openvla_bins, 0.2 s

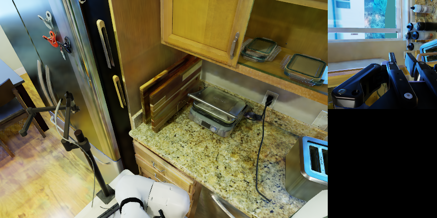R 511 138 339, 76 -15 63, -24 84 49, 18. Camera 1051, -1 -71 -70

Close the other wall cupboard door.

129 128 128 129 128 128 54
